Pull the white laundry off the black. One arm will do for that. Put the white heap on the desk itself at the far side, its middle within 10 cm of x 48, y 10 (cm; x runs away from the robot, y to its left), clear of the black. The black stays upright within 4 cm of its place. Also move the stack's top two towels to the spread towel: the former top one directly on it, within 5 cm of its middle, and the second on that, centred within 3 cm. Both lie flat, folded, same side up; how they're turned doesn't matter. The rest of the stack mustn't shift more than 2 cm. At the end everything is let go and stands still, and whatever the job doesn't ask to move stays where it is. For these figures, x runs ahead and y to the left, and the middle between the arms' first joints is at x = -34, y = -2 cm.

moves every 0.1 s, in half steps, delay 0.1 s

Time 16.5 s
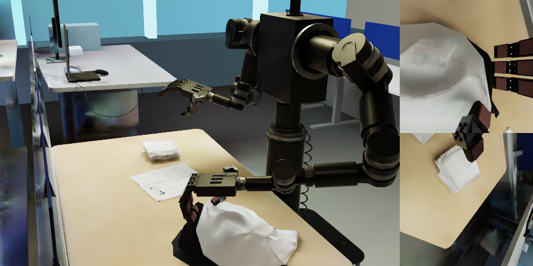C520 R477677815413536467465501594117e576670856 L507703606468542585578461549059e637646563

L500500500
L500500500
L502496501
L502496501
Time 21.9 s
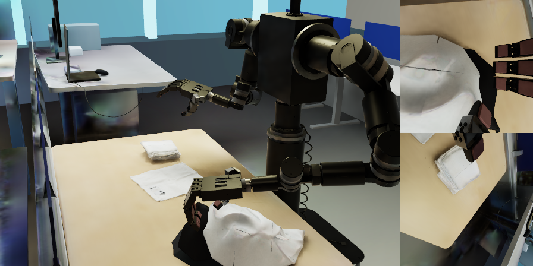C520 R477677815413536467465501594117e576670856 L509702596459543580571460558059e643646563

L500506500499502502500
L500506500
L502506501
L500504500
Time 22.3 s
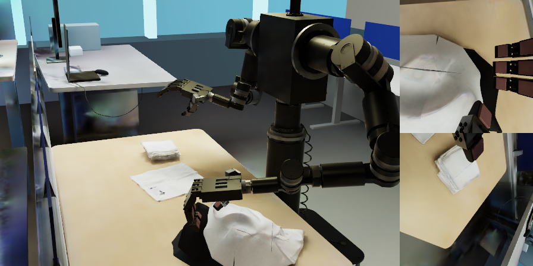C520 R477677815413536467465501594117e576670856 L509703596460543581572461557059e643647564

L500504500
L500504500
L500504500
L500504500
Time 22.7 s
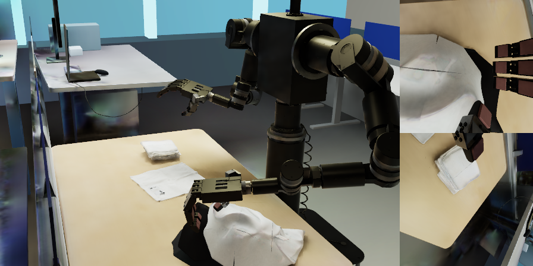C520 R477677815413536467465501594117e576670856 L509704596460543581572461557059e643647564

L500506500
L500506500
L500504500
L500504500
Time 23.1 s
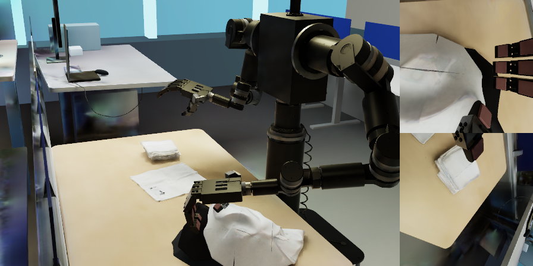C520 R477677815413536467465501594117e576670856 L509705596460543581572461557059e643647565

L500504500
L500506500
L500506500
L502504501
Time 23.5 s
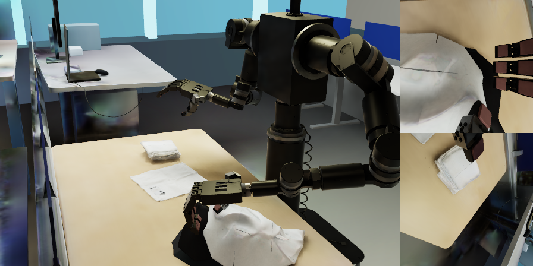C520 R477677815413536467465501594117e576670856 L509706596460543581572461557059e643648565

L502504501
L500504500
L500504500
L500506500
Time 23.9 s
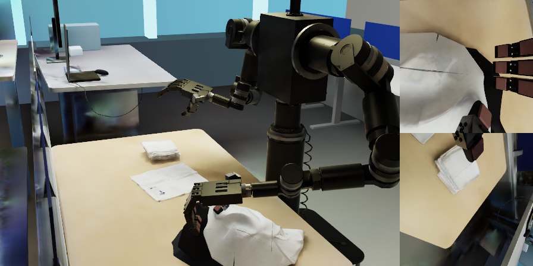C520 R477677815413536467465501594117e576670856 L509707596460543581572461557059e643648566

L500506500
L500504500
L500500500
hold
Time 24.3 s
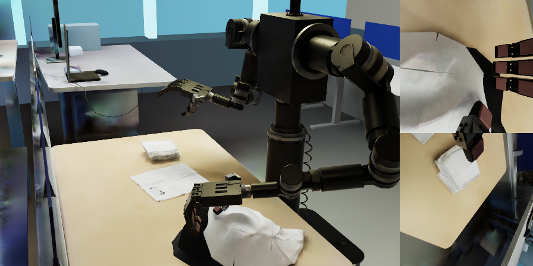C520 R477677815413536467465501594117e576670856 L509707596460543581572461557059e643649566

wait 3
L500498500500500500495
L500498500500500500495
L500500500500500500489
L500500500500500500489
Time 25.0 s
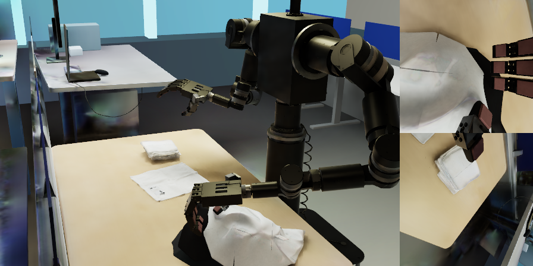C520 R477677815413536467465501594117e576670856 L509707596460543581572461557047e643649566

L500500500500500500489
L500500500500500500489
L500500500500500500489
L500500500500500500489
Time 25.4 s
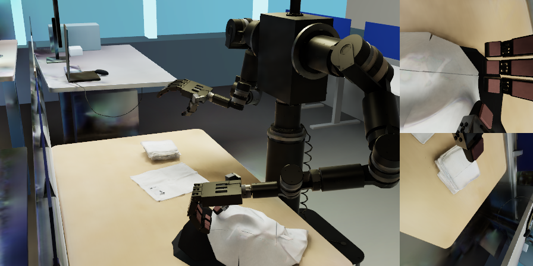C520 R477677815413536467465501594117e576670856 L509707596460543581572461557022e643649566

L500500500500500500494
L500500500500500500490
hold
L500500500500500500495
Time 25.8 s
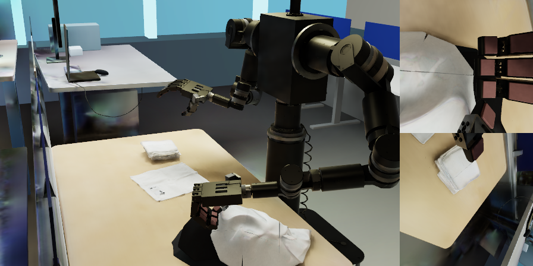C520 R477677815413536467465501594117e576670856 L509707596460543581572461557009e643649566

L500500500500500500495
hold
hold
hold
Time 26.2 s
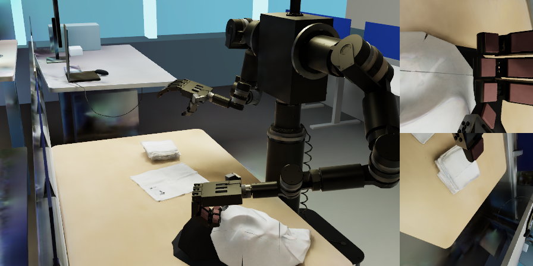C520 R477677815413536467465501594117e576670856 L509707596460543581572461557000e643649566

hold
L500502500
L500504500
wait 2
L500502500
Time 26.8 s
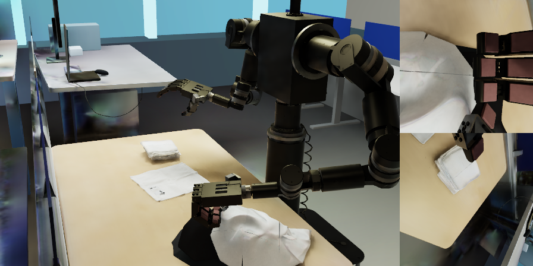C520 R477677815413536467465501594117e576670856 L509708596460543581572461557000e643648566

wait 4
L501488503498510506540
L504474506494518511540
L505456504489528517539
L507444509489540524526
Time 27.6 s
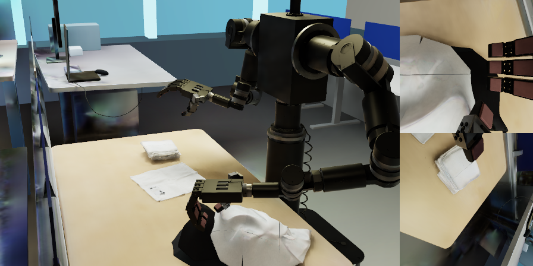C520 R477677815413536467465501594117e576670856 L510704598466543583580467550051e643646563

L511452510485542522508
L512462515482542519500
L513472522480544514500
L514478524479546511500
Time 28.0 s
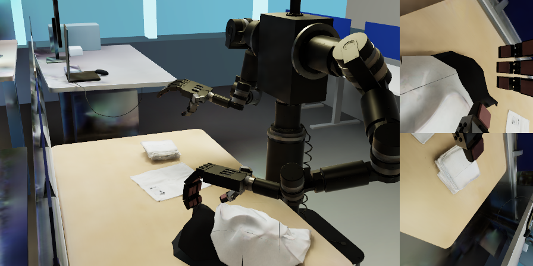C520 R477677815413536467465501594117e576670856 L513695601485548587595484526068e640640557

L516484527476544508500e467494497
L513486528473542505500e465498502
L516488531470540502500
L516492531467538498500
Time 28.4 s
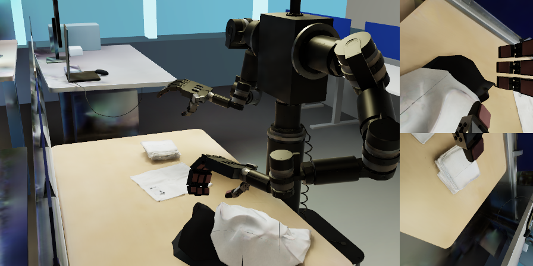C520 R477677815413536467465501594117e576670856 L518691609514565575599491490068e632636554

L516494531463536497500
L516498531459532496500e460490500
L514498531455526494500e459498506
L514506531453520494500
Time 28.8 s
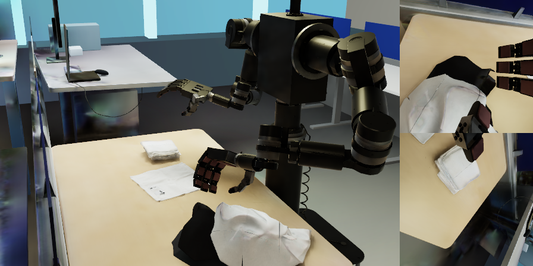C520 R477677815413536467465501594117e576670856 L522691616534582546593479469068e621630552

L513506528453516495500
L509510522450512497500
L506520519464510500500e458528534
L502528518478506501500e480550542
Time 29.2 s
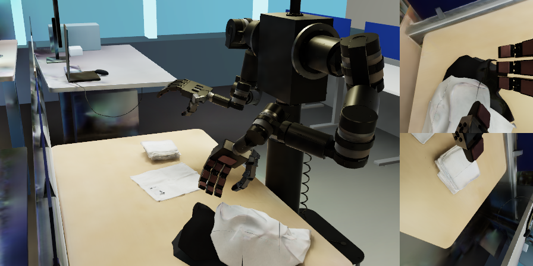C520 R477677815413536467465501594117e576670856 L525694621541590511588463470068e610627553

L506534513491500497500
L504528508
L502516501e510524514
L502504501e509520512
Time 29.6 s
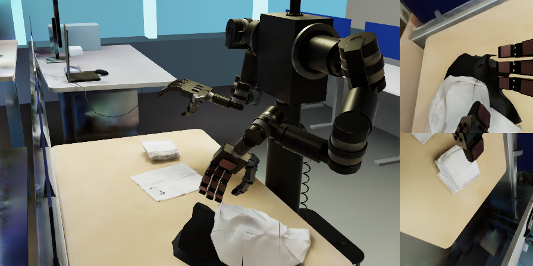C520 R477677815413536467465501594117e576670856 L526699623542591504587461472068e608633558

hold
hold
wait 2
L502514501
L505526504
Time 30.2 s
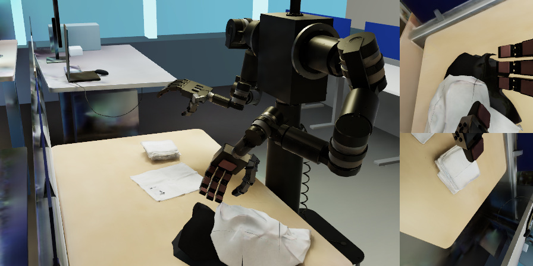C520 R477677815413536467465501594117e576670856 L526700623542591504587461472068e609636560

L508534503e519536524
L506538500e523544532
L506532502
L503522499
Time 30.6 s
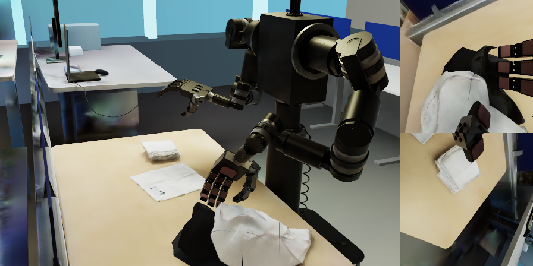C520 R477677815413536467465501594117e576670856 L527708623542591504587461471068e613642564

L503512499e510518514
Le509516512
hold
hold
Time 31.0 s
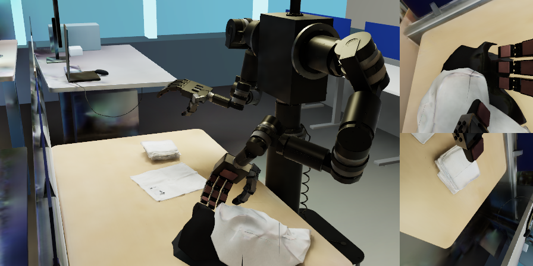C520 R477677815413536467465501594117e576670856 L527710623542591504587461471068e614645566

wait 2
L500504500
L500506500
L500500500
L500500500
L500500500
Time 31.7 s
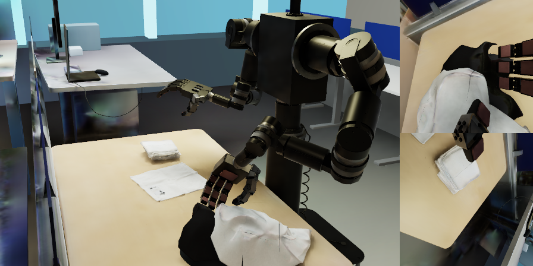C520 R477677815413536467465501594117e576670856 L527710623542591504587461472068e614645567

L500496500
L500496500
hold
hold
hold
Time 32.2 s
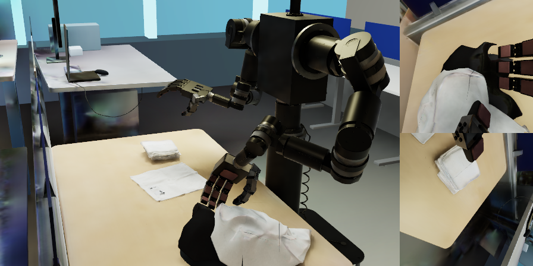C520 R477677815413536467465501594117e576670856 L527710623542591504587461471068e614645567

L499500497493500495500
L498502495484500490500
L496502499484500492500e469516531
L496502501488500493500e476522536
L499502504495500496500
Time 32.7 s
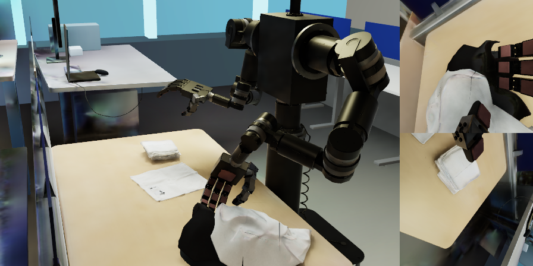C520 R477677815413536467465501594117e576670856 L527710622548588495585453476068e608646570

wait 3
L500502500
L500504500
L500500500
L500500500
L500500500
L502496501
L502496501
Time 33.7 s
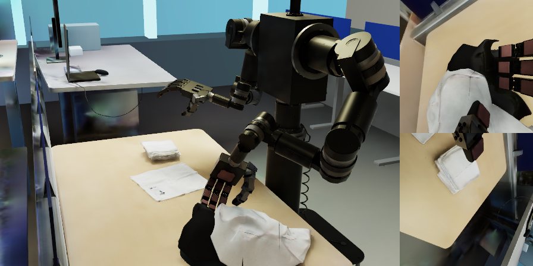C520 R477677815413536467465501594117e576670856 L527710622549587494584451477068e607647572

hold
hold
hold
L503504499500500500495
L506508500500500500495
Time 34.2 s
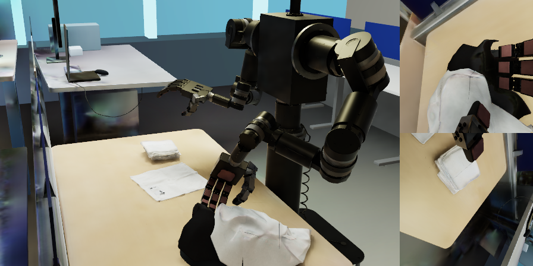C520 R477677815413536467465501594117e576670856 L527710622548587494584452477065e607647572

L506506500500500500489
L504504501500500500489e509516516
L502502501500500500489e507514515
L503502503501500498489
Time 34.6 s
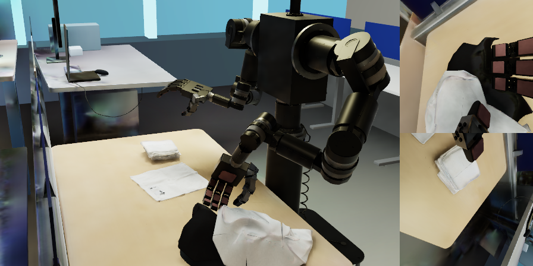C520 R477677815413536467465501594117e576670856 L528711622548587493584452477052e609649573

L500500500500500500489
L500500500500500500489
L500502500500500500490
L500500500500500500489
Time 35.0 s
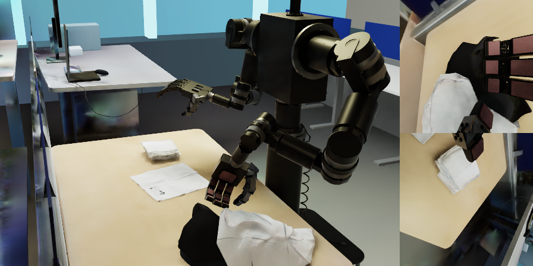C520 R477677815413536467465501594117e576670856 L528711622549587493584451477029e609649574

L502500501500500500495
L500500500500500500492
hold
L500500500500500500496
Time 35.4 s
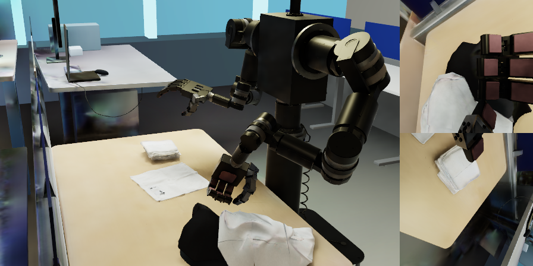C520 R477677815413536467465501594117e576670856 L528711622549587493584451477006e609649574

L500500500500500500495
hold
hold
hold
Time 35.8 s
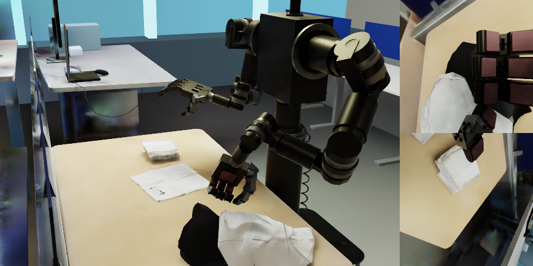C520 R477677815413536467465501594117e576670856 L528711622549587493584451477000e609649574

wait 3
L500478500506492500540
L500456500512484502540
L496442494519472505532
L496432488526464505517
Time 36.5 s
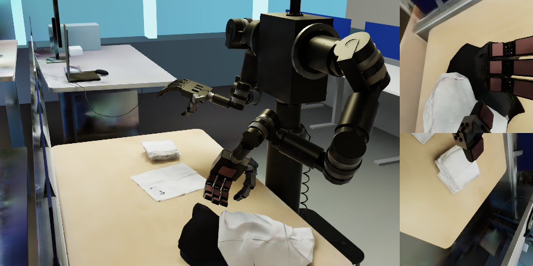C520 R477677815413536467465501594117e576670856 L528705622548588505587454482048e612649572

L493454474528460504500
L490482464530456505500
L491492461532454505500
L494496457533456503500
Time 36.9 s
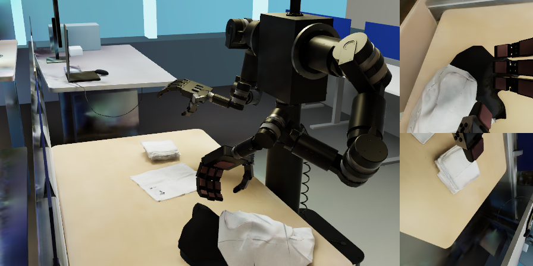C520 R477677815413536467465501594117e576670856 L526696617537584539591459501058e623649569

L494496459531456503500
L492494459531454503500
L492496459533454503500
L493498461533456503500
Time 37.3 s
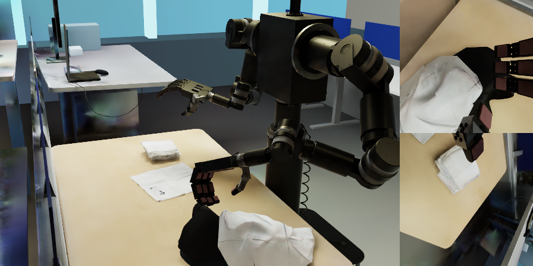C520 R477677815413536467465501594117e576670856 L523694608515571569588459523058e637652571

L493496461531456503500
L493496461530456505500
L493510468522468504500
L492526469515480501500
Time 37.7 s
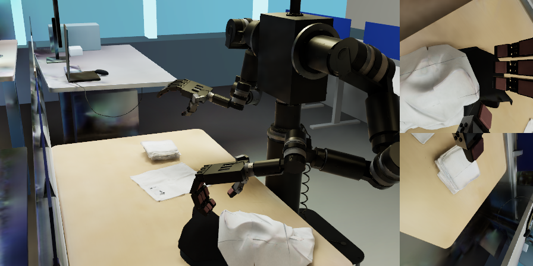C520 R477677815413536467465501594117e576670856 L521693599487552584579454541058e647655576

L491528478506490500500
L495528485
L496516492e498492487
Le500492489
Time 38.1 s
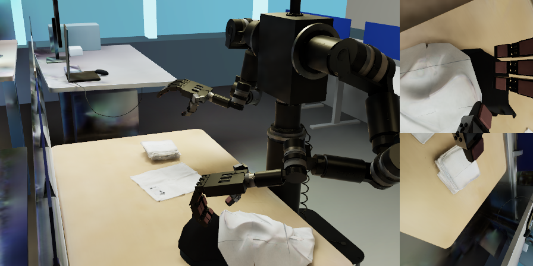C520 R477677815413536467465501594117e576670856 L519699595481548585576452544058e648656578

hold
hold
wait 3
L506512507
L510524514
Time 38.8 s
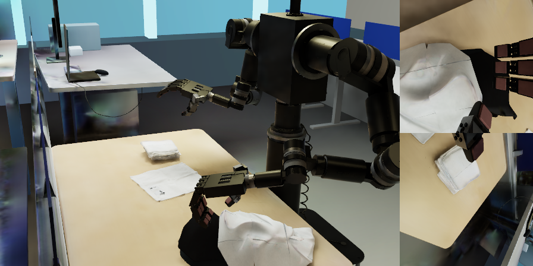C520 R477677815413536467465501594117e576670856 L519699595481549585576452544058e648655576

L515526512
L521522508
L525514496
L528508487
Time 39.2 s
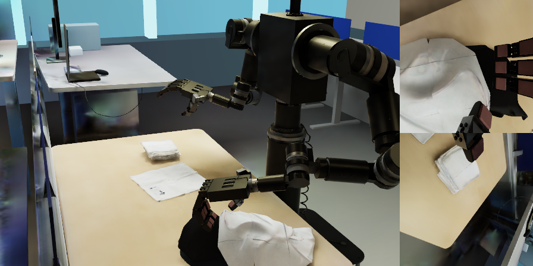C520 R477677815413536467465501594117e576670856 L523704597481549585576453544058e652655577

L530506481
L529504479
L527504478
L529504479
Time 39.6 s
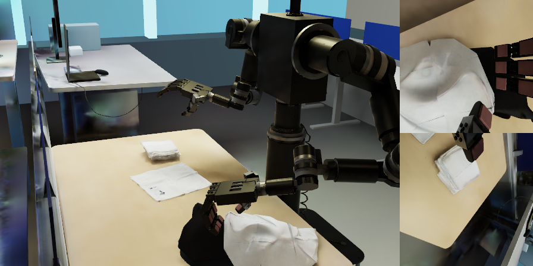C520 R477677815413536467465501594117e576670856 L529705593481549585576453544059e657651573

L529504479
L527504478
L525502479
L524502481
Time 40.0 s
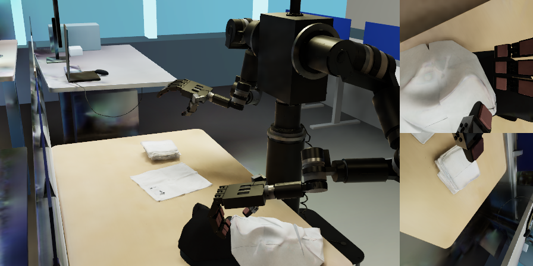C520 R477677815413536467465501594117e576670856 L535706588481549585576453544059e662647570

L514502490
L503500497
hold
hold
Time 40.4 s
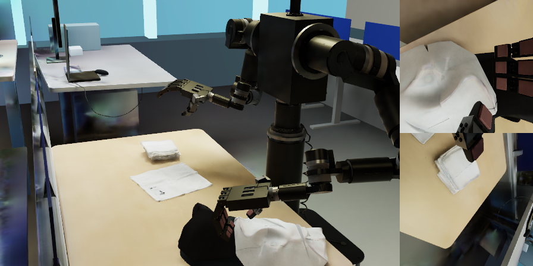C520 R477677815413536467465501594117e576670856 L537706586481549585576452544059e664646569

L483500494503500499500
L466498488
L470500489512490490500
L480506491523480477500
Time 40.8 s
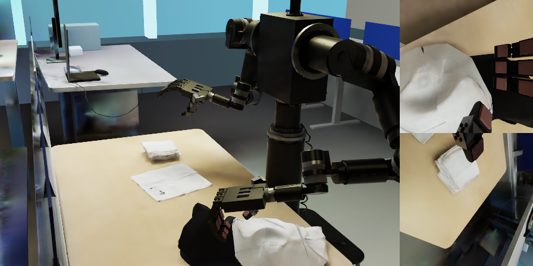C520 R477677815413536467465501594117e576670856 L534706585481548586576451543059e661647569

L483510489522480474500
L482510491524480475500
L484510492526478475500
L484510492526478475500
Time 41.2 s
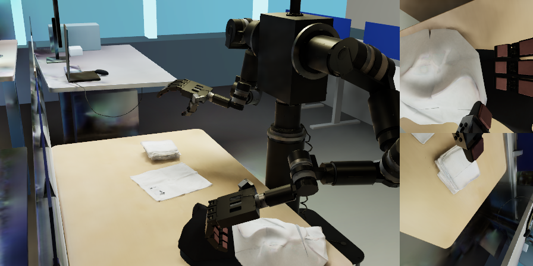C520 R477677815413536467465501594117e576670856 L530708583473531591554426541058e651650570

L491514495523482478500
L497516497520484482500
L508520503510490489500
L513520505
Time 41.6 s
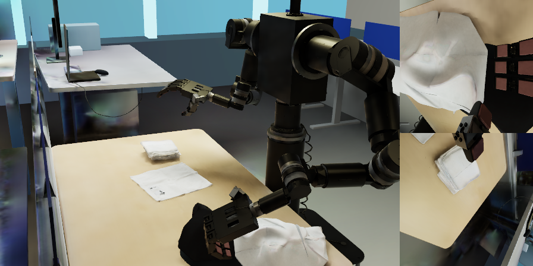C520 R477677815413536467465501594117e576670856 L529711582465521591536413534058e645653573

L511514504
L504504501
hold
hold
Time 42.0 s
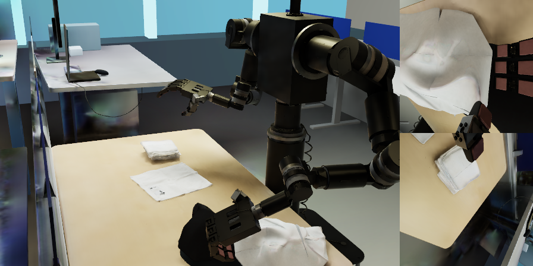C520 R477677815413536467465501594117e576670856 L530714583465521591535413534058e646654574

L502500501
L504502501499500497500
L504502501
L504502501499500496500
L504502501
L502500501499500497500
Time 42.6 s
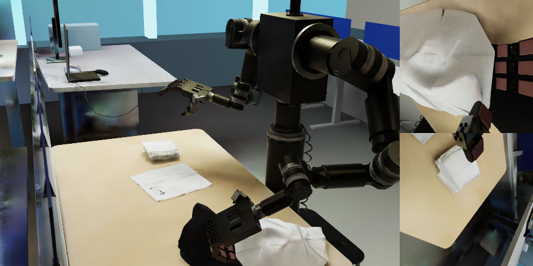C520 R477677815413536467465501594117e576670856 L531714583465522591532412534058e646654574

L504502501
L504502501499502497500
L504502501499500496500
L504500501
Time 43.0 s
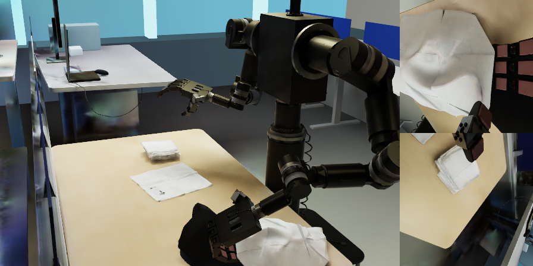C520 R477677815413536467465501594117e576670856 L532715583466524591530411535058e645654574

L504502501499500497500
L504502501
L503500503
L504500501501500498500
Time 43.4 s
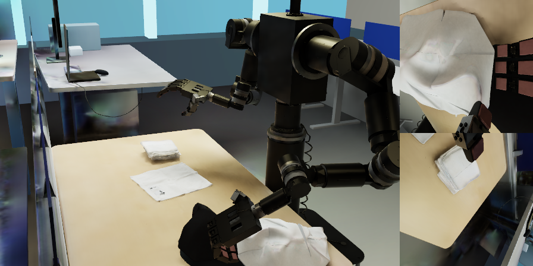C520 R477677815413536467465501594117e576670856 L533715584466525591529411535058e645654574

L504500501
L504500501
L506500502
L504500501
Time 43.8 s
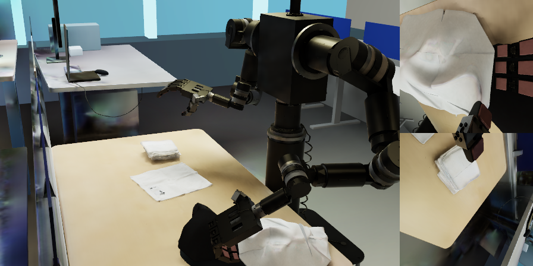C520 R477677815413536467465501594117e576670856 L534715584466525591528411535058e646654574

L504502501
L506500502
L506500500
L504502499
